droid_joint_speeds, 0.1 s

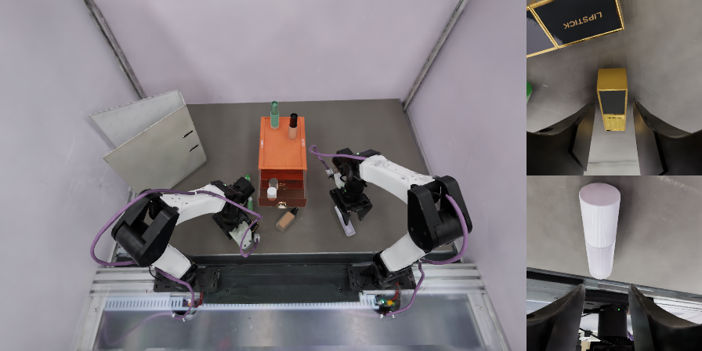R joints 20 90 56 -62 1 2, 180 -237 62, -13 -4 -99, 32 -95 0, 44. L joints -40 88 43 -45 -1 100, 202 184 16, 0 1 -100, -64 77 1, 39. Camera -155 30 924, 51 3 -86, -1 -100 -4

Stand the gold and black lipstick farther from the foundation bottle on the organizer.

[0.02, 0.13, -0.24, 0.43, -0.01, 0.11, 0.34, -0.02, -0.02, 0.00, -0.02, 0.00, -0.02, 1.00]
